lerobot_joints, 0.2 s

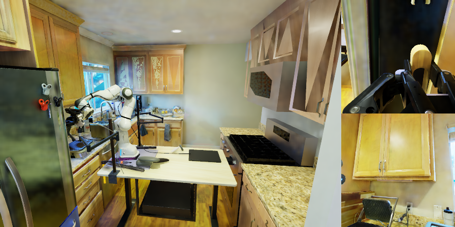R joints 47 -25 -8 -148 107 127 47, 318 448 416, 1 100 -9, 100 0 4, 25. Camera -694 1546 772, 12 -97 -20, -99 -12 0
{"j1.pos": 46.5, "j2.pos": -25.1, "j3.pos": -8.2, "j4.pos": -148.4, "j5.pos": 107.3, "j6.pos": 126.7, "j7.pos": 47.4, "grip.pos": 30}

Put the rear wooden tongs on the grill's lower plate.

{"j1.pos": 46.1, "j2.pos": -26.2, "j3.pos": -8.7, "j4.pos": -149.1, "j5.pos": 106.0, "j6.pos": 126.2, "j7.pos": 48.1, "grip.pos": 0}
